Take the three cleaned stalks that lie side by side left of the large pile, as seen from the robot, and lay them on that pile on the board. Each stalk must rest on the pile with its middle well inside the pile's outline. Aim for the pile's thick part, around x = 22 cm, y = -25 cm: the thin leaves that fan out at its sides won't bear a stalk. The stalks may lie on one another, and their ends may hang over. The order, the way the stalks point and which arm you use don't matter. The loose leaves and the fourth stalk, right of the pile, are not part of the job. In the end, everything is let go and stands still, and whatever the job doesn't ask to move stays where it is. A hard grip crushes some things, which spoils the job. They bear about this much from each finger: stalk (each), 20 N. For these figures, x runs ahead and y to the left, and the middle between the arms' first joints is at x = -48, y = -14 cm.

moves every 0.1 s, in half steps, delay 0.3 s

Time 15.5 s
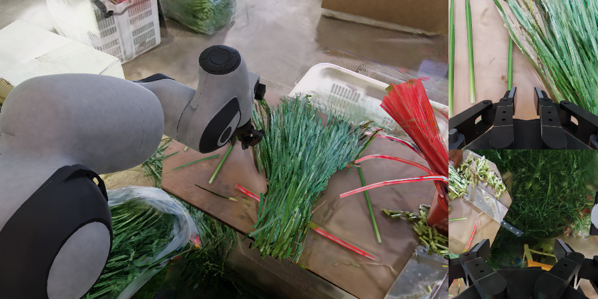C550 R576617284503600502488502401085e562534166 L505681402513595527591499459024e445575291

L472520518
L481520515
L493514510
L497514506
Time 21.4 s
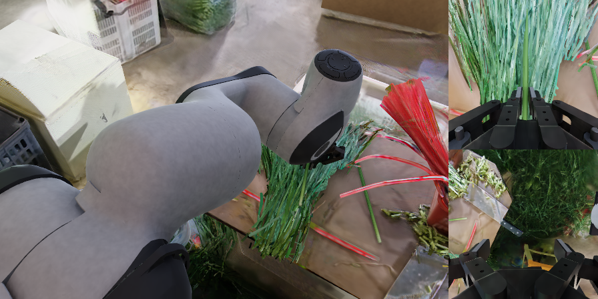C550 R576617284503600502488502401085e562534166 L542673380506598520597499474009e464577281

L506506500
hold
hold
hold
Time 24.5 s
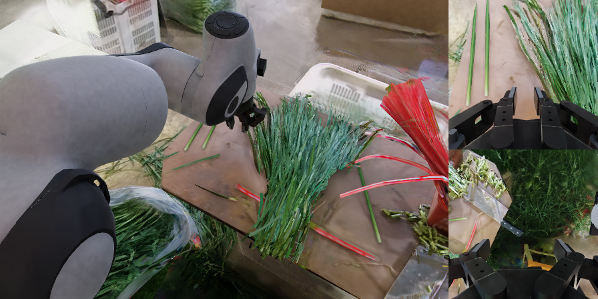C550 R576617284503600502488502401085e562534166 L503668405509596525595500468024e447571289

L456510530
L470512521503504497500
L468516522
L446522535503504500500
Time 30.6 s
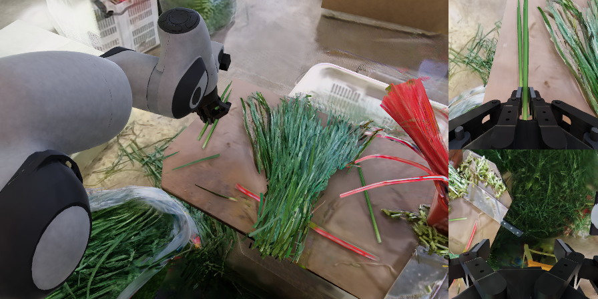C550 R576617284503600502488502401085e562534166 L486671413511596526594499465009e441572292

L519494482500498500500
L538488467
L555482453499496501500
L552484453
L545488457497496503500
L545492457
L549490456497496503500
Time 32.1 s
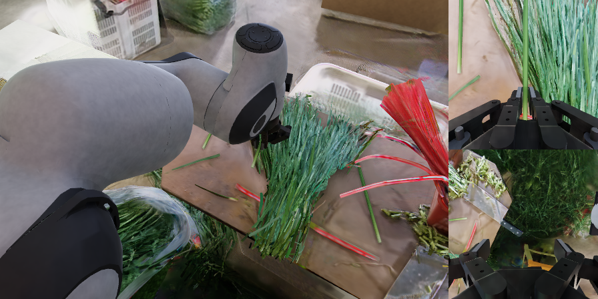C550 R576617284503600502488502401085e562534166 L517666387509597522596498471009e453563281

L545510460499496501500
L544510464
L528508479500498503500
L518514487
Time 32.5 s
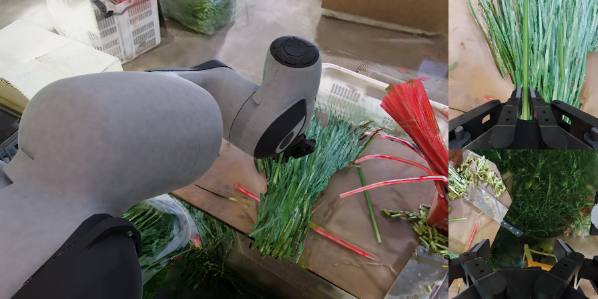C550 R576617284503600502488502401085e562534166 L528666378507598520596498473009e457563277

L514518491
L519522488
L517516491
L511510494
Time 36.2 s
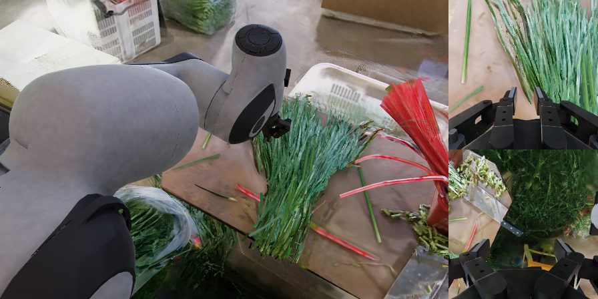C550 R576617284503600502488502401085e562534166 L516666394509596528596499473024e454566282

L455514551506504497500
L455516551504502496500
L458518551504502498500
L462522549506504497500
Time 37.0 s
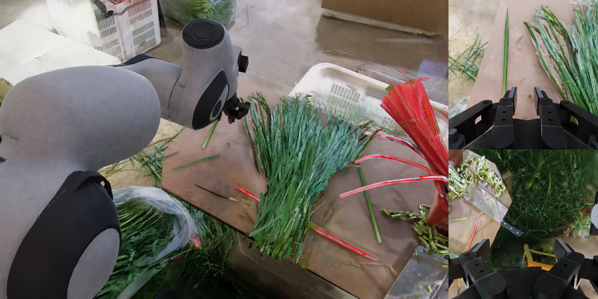C550 R576617284503600502488502401085e562534166 L495672416511593534595500470024e446576292

L485524519501502499500
L485520519
L493510513
L495506509
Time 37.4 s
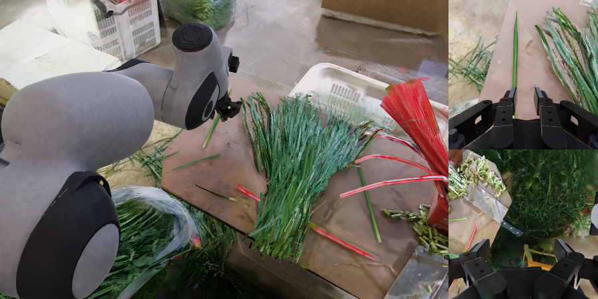C550 R576617284503600502488502401085e562534166 L491676420512593535595500469024e445581294

L493510507
L492510509
L493510510
L495508509
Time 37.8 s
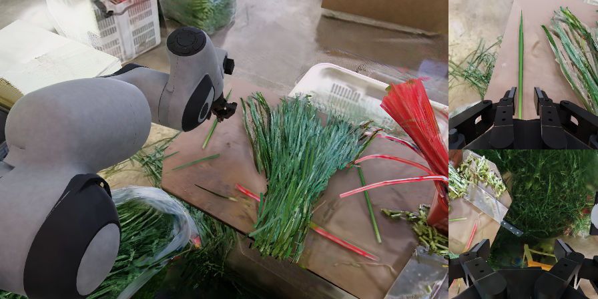C550 R576617284503600502488502401085e562534166 L489679423512593536595499469024e444585296

L496504504
hold
hold
hold
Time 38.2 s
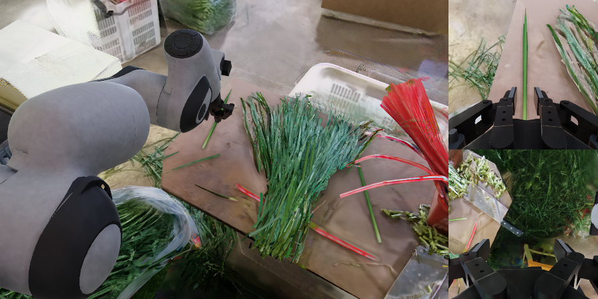C550 R576617284503600502488502401085e562534166 L488681424512593536595499469024e443587297

hold
hold
hold
hold
hold
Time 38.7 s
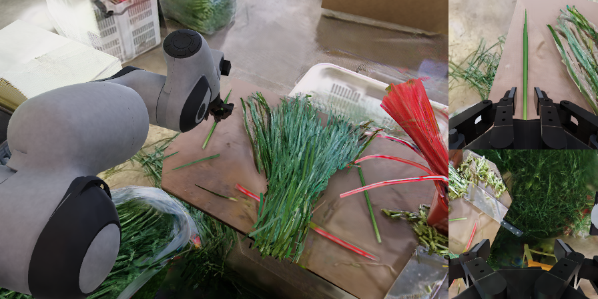C550 R576617284503600502488502401085e562534166 L488681424513592536595499469024e443588297

hold
L501514501504500498500
L501524501
L501528501
L502522504
L502512507
L502514504503500500500
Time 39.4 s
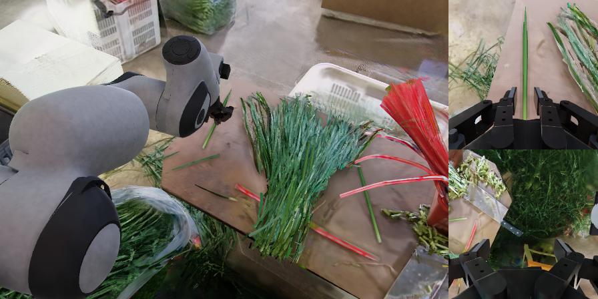C550 R576617284503600502488502401085e562534166 L488684424513592537595499469024e443588297

L500512503
L500510503
L500512500
L500512503
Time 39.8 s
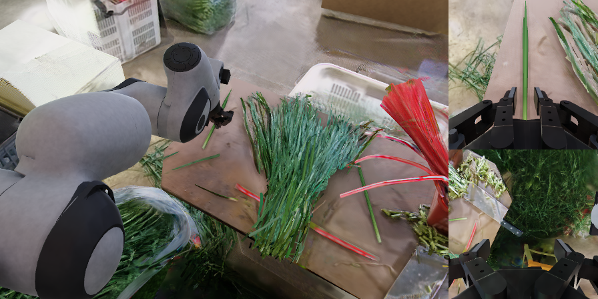C550 R576617284503600502488502401085e562534166 L488687424514592538595499469024e443591298

L500510503
L502504504
L500502503
hold
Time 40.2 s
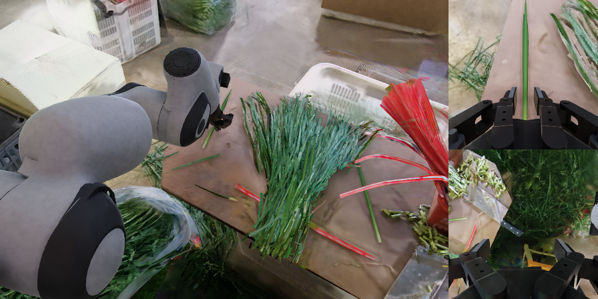C550 R576617284503600502488502401085e562534166 L488689424514592538595499468024e443592298

hold
hold
hold
hold
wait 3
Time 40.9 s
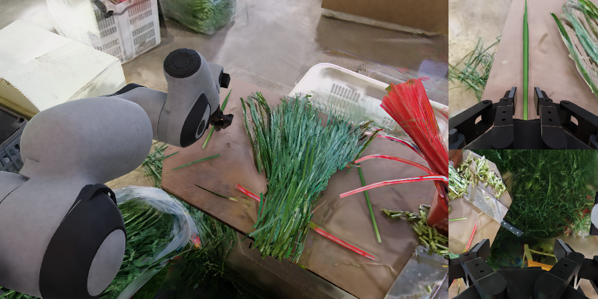C550 R576617284503600502488502401085e562534166 L488689424514591538595499468024e443592298

L500502500500500500485
L501502501500500500485
L501500501500500500489
hold
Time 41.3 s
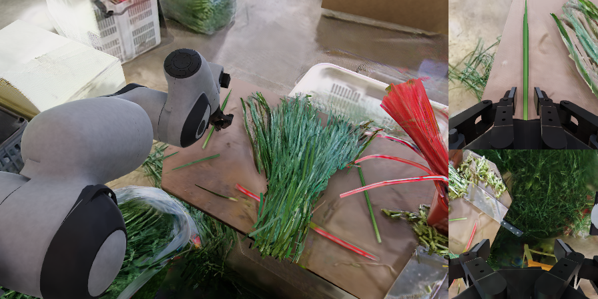C550 R576617284503600502488502401085e562534166 L488689425514591538595499468022e443593298

L499492499
L500486497
L503464494
L507448490
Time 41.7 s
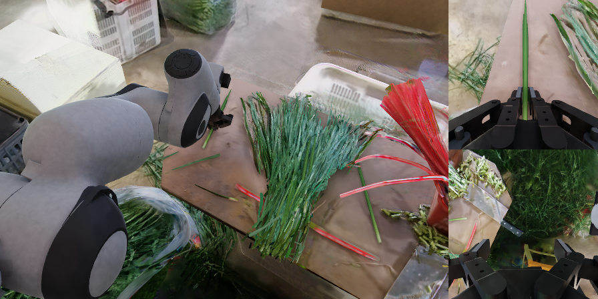C550 R576617284503600502488502401085e562534166 L488689425514591539595499468009e443592298

L520428472497500500500
L532424456494498500500
L536442449496498502500
L534462455496498502500
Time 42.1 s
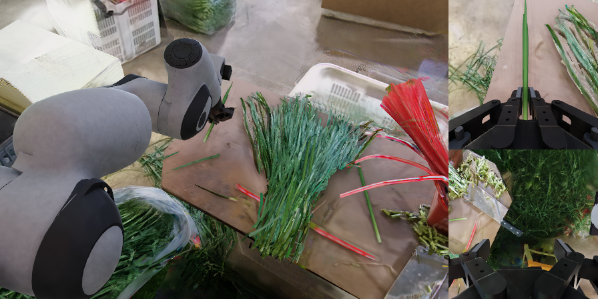C550 R576617284503600502488502401085e562534166 L490681424514591539595499468009e444587296

L515490475
L501500493
L493500502
hold
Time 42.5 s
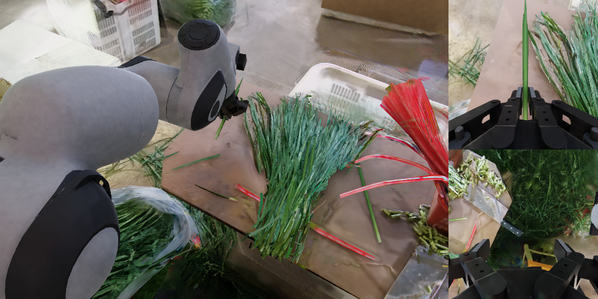C550 R576617284503600502488502401085e562534166 L497670416513592536595498470009e446575291

hold
hold
hold
hold
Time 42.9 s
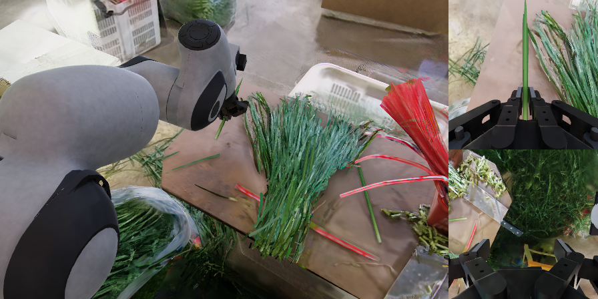C550 R576617284503600502488502401085e562534166 L496670415513592536595499470009e446575291

L518494481
L534486461499498501500
L547484443
L546484445497498503500
L541490448
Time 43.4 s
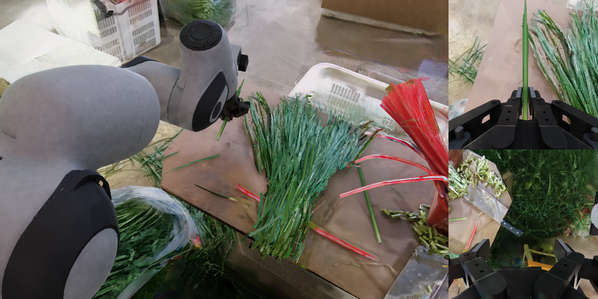C550 R576617284503600502488502401085e562534166 L499670413513593535595498470009e447573290

L519494471
L523494467499496501500
L531494461
L550494443497498503500
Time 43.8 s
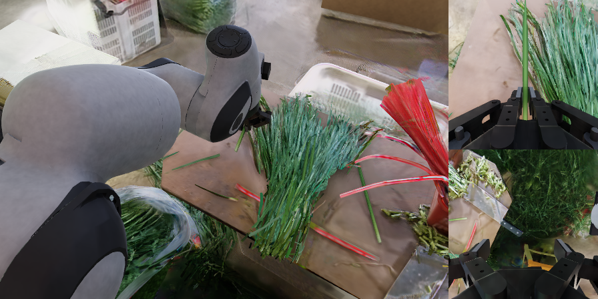C550 R576617284503600502488502401085e562534166 L508667402512593534595498470009e451567284

L531494463
L520498470499496501500
L524502465499496501500
L549500442
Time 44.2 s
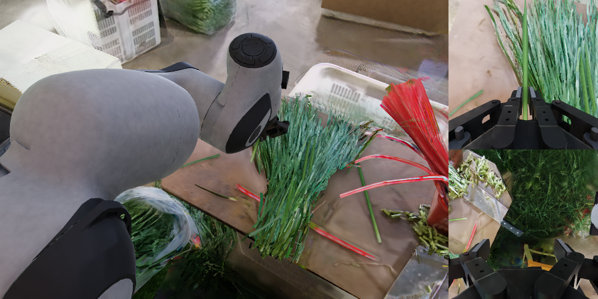C550 R576617284503600502488502401085e562534166 L517666393511594533596499471009e455564280

L534498463
L520504472499498501500
L523510467496496502500
L545512449
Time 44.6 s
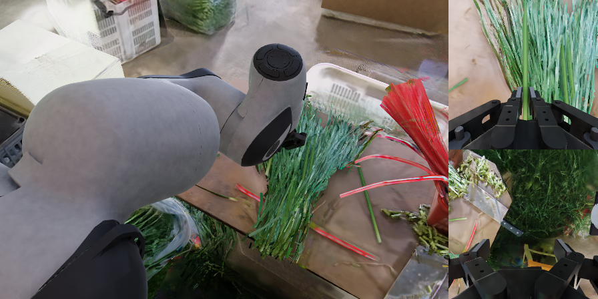C550 R576617284503600502488502401085e562534166 L524666385510594532596499473009e458562276

L535506462
L511512483
L505520488
L516522482
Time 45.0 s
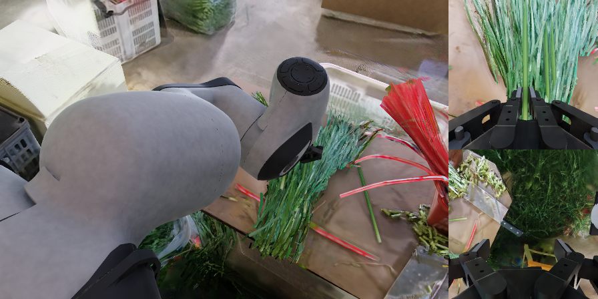C550 R576617284503600502488502401085e562534166 L530667378510595530596498474009e461561273

L518518484
L508512491
L504510496
L508512494
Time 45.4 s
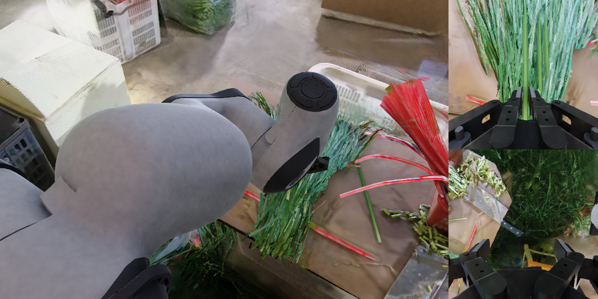C550 R576617284503600502488502401085e562534166 L533671373509595530597499474009e463562272

L508512494
L507510496
L506508497
L503504497
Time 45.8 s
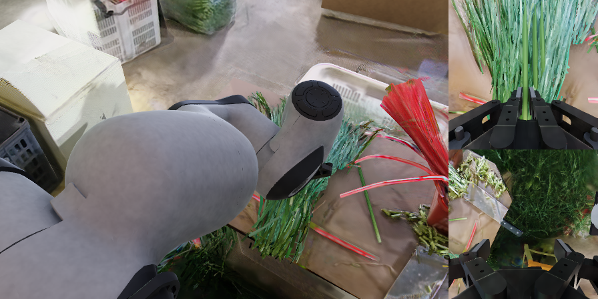C550 R576617284503600502488502401085e562534166 L535673372509595530597499474009e464562271

hold
hold
hold
hold
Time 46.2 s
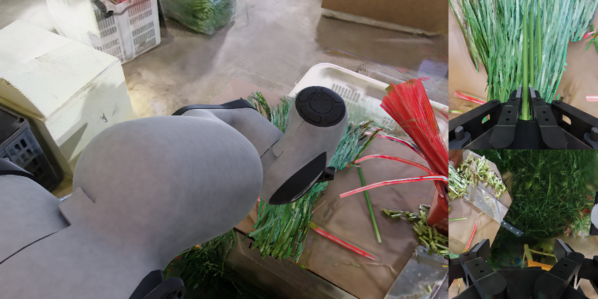C550 R576617284503600502488502401085e562534166 L536674370509595530597499474009e465563271

hold
L499500501499500501515
L499500501499500501515
L501494501499500501511
L501490501
L500474500
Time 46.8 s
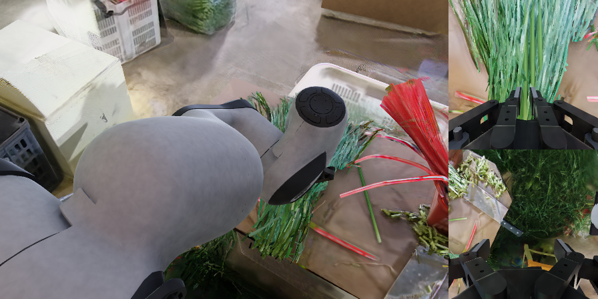C550 R576617284503600502488502401085e562534166 L536674370509595530597499474017e465563271

L500458497
L498434493
L497424489
L494416483
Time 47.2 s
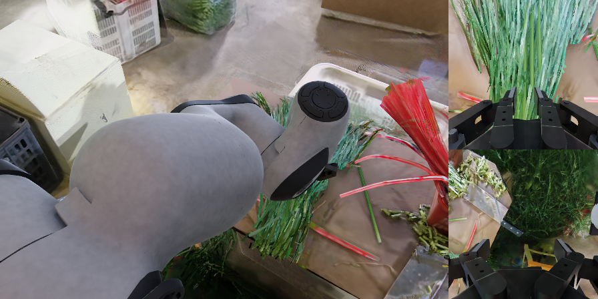C550 R576617284503600502488502401085e562534166 L536671371509595530597499474024e464562270

L494414480
L495450485
L496486493
L497514500
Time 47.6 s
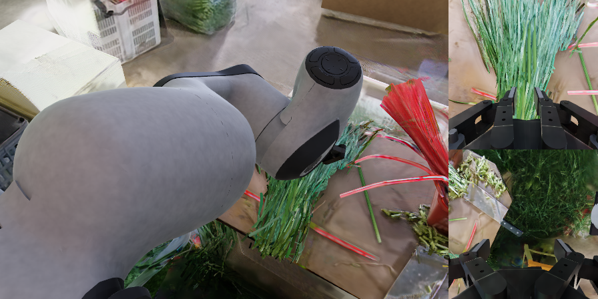C550 R576617284503600502488502401085e562534166 L536655369509595530597499474024e461555266

L500508503
hold
hold
hold
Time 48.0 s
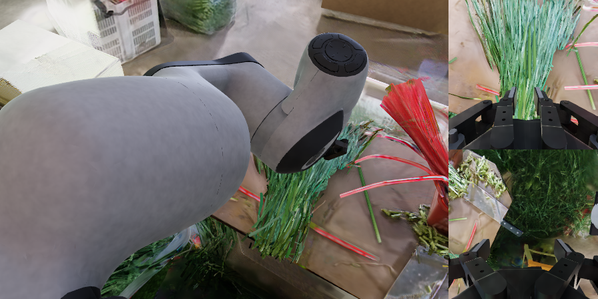C550 R576617284503600502488502401085e562534166 L535651368508595530597500474024e459552264

hold
hold
hold
hold
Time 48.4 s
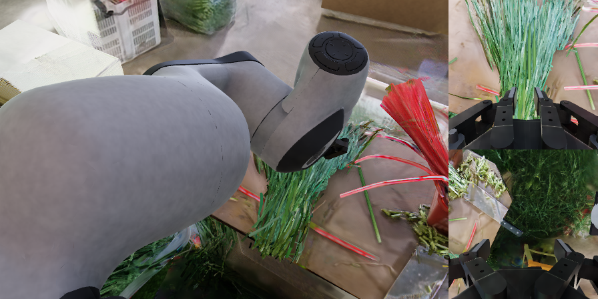C550 R576617284503600502488502401085e562534166 L535651368508595530597500474024e459552264

hold
hold
hold
hold
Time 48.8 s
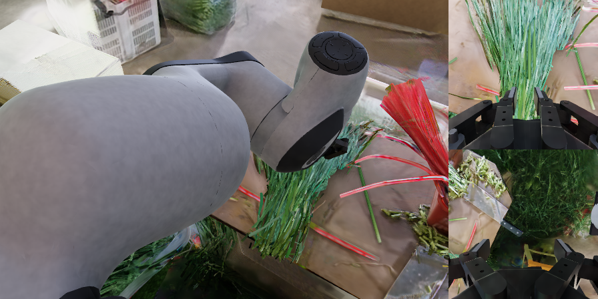C550 R576617284503600502488502401085e562534166 L535651368508595530597500474024e459552264

hold
hold
hold
hold
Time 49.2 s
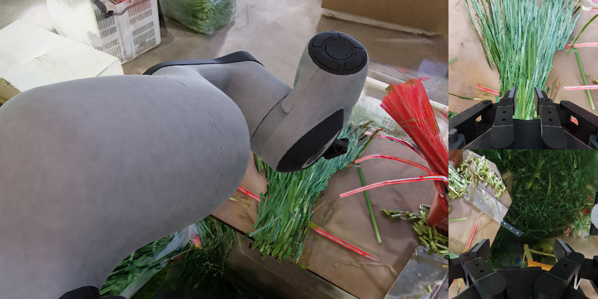C550 R576617284503600502488502401085e562534166 L535651368508595529597500474024e459552264

done
